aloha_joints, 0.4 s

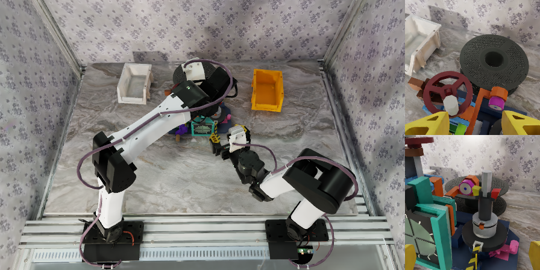R joints 49 93 17 72 28 1, 305 -78 144, 93 35 -6, 35 -94 1, 79. L joints -52 113 115 -58 -51 -54, 399 30 282, 82 24 -52, 32 -94 7, 34. Camera -161 -6 947, 49 1 -87, -1 -100 -1
[-0.900, 1.976, 2.010, -1.014, -0.894, -0.943, 0.37, 0.848, 1.617, 0.294, 1.255, 0.487, 0.014, 0.85]

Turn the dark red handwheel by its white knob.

[-0.917, 2.109, 2.134, -1.286, -1.012, -1.204, 0.36, 0.848, 1.617, 0.294, 1.255, 0.487, 0.014, 0.86]
